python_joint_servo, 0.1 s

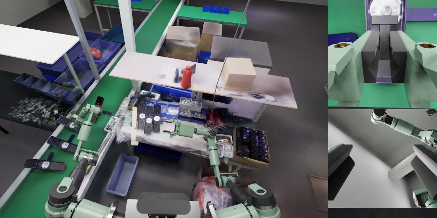R joints 133 -93 -75 -61 97 82 56, 522 -3 296, 3 99 17, -71 14 -69, 58. L joints 33 76 -88 -56 15 105 -73, 645 690 108, 16 55 -82, 96 -29 0, 9. Camera -108 5 1244, 63 0 -77, 2 -100 2
right.servo_j([2.319, -1.621, -1.305, -1.073, 1.685, 1.434, 0.982])
right.gripper.move(0.058)
left.servo_j([0.573, 1.320, -1.545, -0.975, 0.257, 1.829, -1.266])
left.gripper.move(0.009)

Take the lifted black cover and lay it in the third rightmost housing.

right.gripper.move(0.060)
left.servo_j([0.587, 1.322, -1.544, -0.957, 0.255, 1.794, -1.277])
left.gripper.move(0.000)
